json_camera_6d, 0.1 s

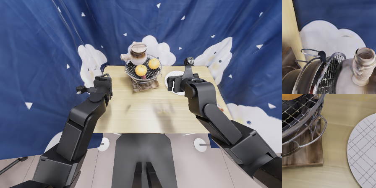R 182 -75 457, -10 -39 91, 99 -13 6, 89. L -175 -71 466, -6 -66 75, 15 -75 -64, 62. Base. Camera 638, 0 -48 -88
{"right": {"position": [0.182, -0.075, 0.457], "rotation": [-0.093, -0.912, -0.400, 0.990, -0.126, 0.057], "gripper": 0.089}, "left": {"position": [-0.175, -0.071, 0.466], "rotation": [-0.987, -0.074, -0.143, 0.149, -0.751, -0.643], "gripper": 0.062}, "base": [0.000, 0.000, 0.000]}

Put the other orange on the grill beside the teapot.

{"done": true}
